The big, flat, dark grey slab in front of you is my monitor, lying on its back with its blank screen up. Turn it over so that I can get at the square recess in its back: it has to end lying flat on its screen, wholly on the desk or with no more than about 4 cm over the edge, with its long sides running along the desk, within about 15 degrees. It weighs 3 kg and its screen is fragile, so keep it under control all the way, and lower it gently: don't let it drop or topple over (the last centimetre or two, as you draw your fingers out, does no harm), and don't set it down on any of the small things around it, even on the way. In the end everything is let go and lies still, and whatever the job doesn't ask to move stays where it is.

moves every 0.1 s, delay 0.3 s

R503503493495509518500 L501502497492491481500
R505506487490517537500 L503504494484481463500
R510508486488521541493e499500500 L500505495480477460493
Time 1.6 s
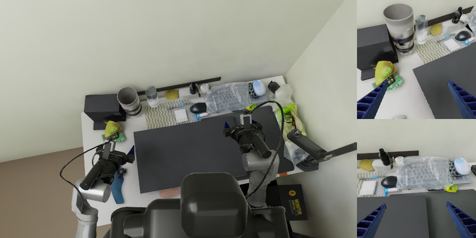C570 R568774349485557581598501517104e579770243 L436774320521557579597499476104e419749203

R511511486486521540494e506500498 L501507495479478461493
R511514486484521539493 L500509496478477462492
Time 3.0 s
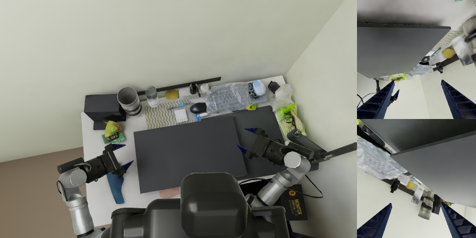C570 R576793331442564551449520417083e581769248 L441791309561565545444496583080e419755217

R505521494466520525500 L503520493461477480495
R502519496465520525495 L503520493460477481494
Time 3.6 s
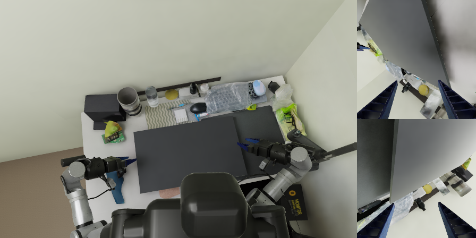C570 R579805329428561533431434471074e588766253 L443804305574562525434575508070e416754225

R499502499 Le495496502
Le495496500
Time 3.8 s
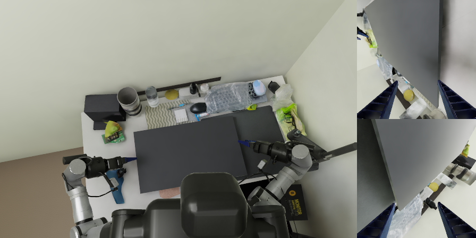C570 R579806329425559531435425487074e591765254 L443806304576562522439578490070e416754227

L500502499
hold
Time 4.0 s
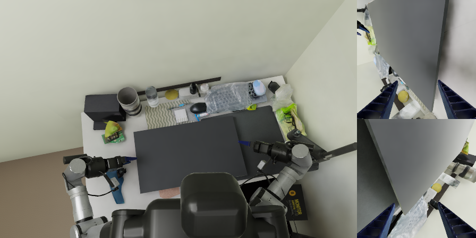C570 R579806329425559530435425488074e592765253 L444806305576561521440579488070e415754228

hold
hold
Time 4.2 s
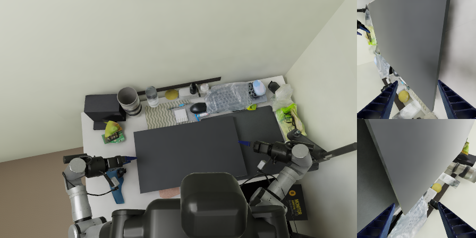C570 R579806329425559530435425488074e592765253 L444806304576561521440579488070e415753228

hold
R496521502 L503521502
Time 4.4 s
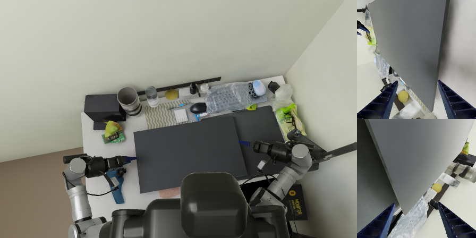C570 R579806329425559530435425488074e592765253 L444806304576561521440579488070e415754228

R492541504 L507541505
R482538506499500501492 L517537506499500500492
R476526510499500501492e499500500 L524526507500500500492
R478517509500499500486e502500498 L522517506501501500485
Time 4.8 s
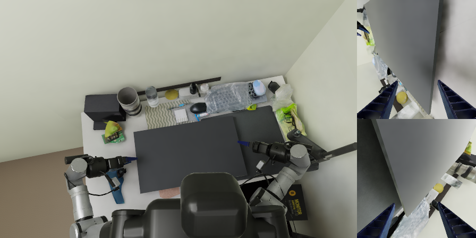C570 R578815329426560530435425488074e591765254 L445815305576561521440579489070e417755230

R485516502499499499489 L517512504500501500488
R491509503499500500460 L510506504500500500460
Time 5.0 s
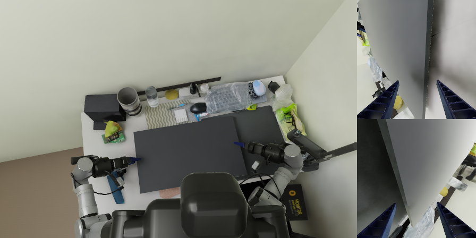C570 R573820332425559531436424488067e591765254 L449821307576562521439579488063e420758232

R494504502500499500460 L506503503500500499460
R499503501500500499460 L502503502500500500461
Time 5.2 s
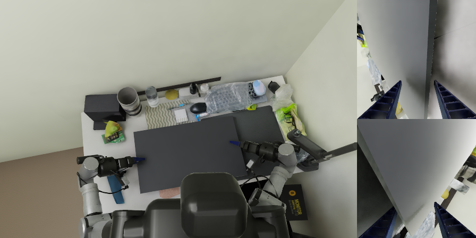C570 R570823333426560530435425488057e590765254 L453823307576562520439579489052e422759233

R499503500500500499460e504499499 L502503502500500501461
R499503500499500499460e504499499 L501502501500500501461
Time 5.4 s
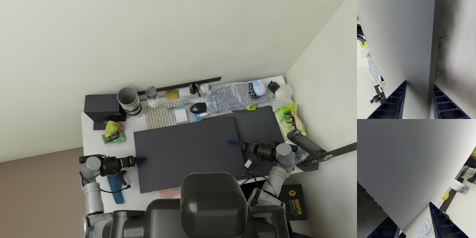C570 R569823333425559530436424488046e590765254 L454824308577561520440579489039e422759233

R499503500 L501502501
R499503500 L501502501
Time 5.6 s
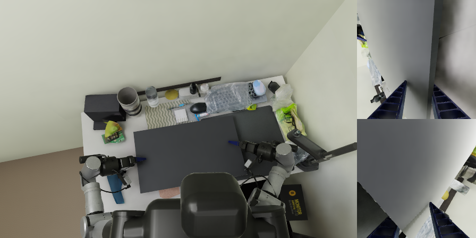C570 R569823333425559531436424488046e591765254 L454824308577561520440579489039e422759233

R499503499 L501502501
R499503499 L501502501
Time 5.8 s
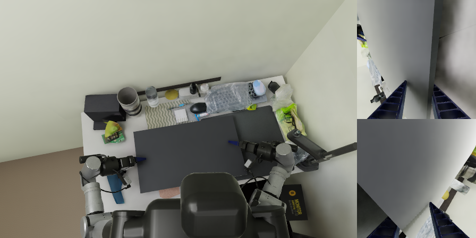C570 R569823333425559530436424489046e591765253 L454824308577561520440579489039e422759233

R499503500 L501502501
R499503500 L501502501
R499503500 L501502501
R499503499 L501502501
R499503499 L501502501
R499503500 L501502501
R499498498500497499490 L501497500501501500490
R499493497500495499490 L501491499501503500490
R499478492500490499490 L502477495503506500490
R500464492501486499490 L503464495506509499490
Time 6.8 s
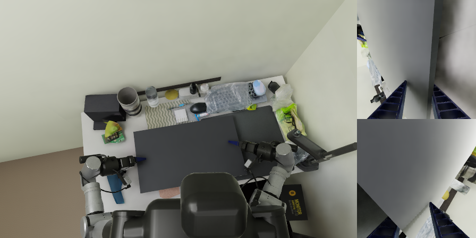C570 R569823333425559530436424489046e591765253 L454824308577561520440579489039e422759233

R502456495503484500490e527486508 L505458495508511497490
R503458493503483500490e531483509 L506458494509512497490
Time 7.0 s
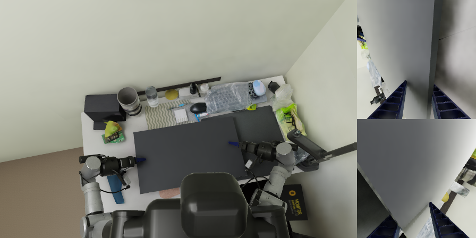C570 R569822330424561523436424487045e593764254 L454821306576562518439578491039e421758232

R505463487503481498460 L507460491510513498490
R506464487504481498460 L507461490511514498464
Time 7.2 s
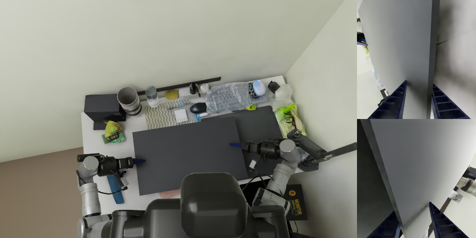C570 R570813328422560516438425480044e598762255 L454814304578560515439579499038e419757231

R507465491505481499460 L508465492512514497465
R508470491504480499460e527473517 L508470492511513497467e485486500
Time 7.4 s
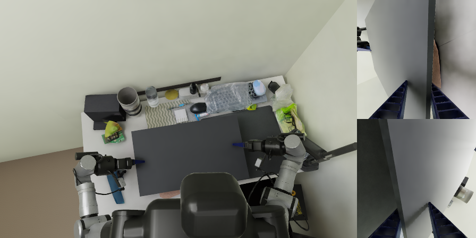C570 R572807324422562505439426472042e603759258 L455807301580559511440579509036e417756230

R508477492503481500462e529468518 L508475493511513496468e484485501
R509483491503481500464 L508480493510513497470
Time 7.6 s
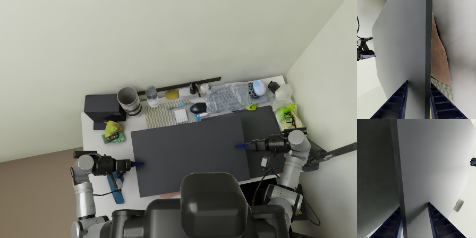C570 R574801321422563496443427462039e607755261 L456801299581558507442579521032e415754229

R508484493504482502466 L507482495511512497472
R507481497507483504469 L506480498513511496474
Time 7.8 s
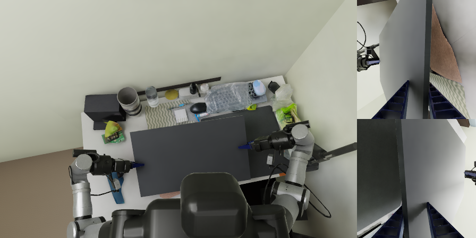C570 R576796319424563486449428452034e612749265 L457797297582557504445577532029e413751229

R506481500510486504471 L505479501515510497476e489488501
R504482501512488504474 L503479503517510498478e487485500
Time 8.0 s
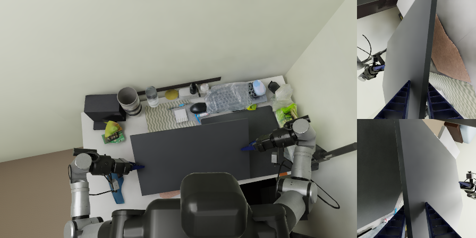C570 R578794317426563477457429444029e616743269 L458795294583556500449575542025e412750229

R503482503514489502476 L502482501516510498479
R503483504515489501478 L502484503517509498480
